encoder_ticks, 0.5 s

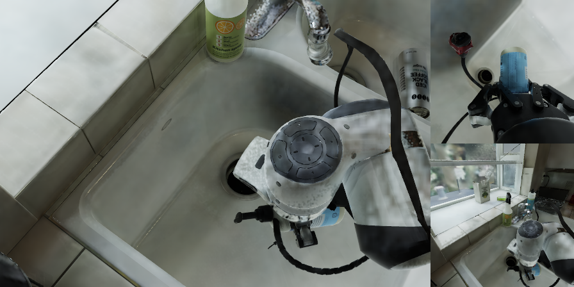R joints 14 14 17 -136 -23 142 0, 416 229 -91, 1 -18 -98, -76 64 -12, 60. Camera 362 509 665, 28 -35 -89, -78 -62 0
2205,2210,2243,496,1788,3661,2049,60

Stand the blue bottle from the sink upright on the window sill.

2180,2071,2251,517,1892,3720,1998,21
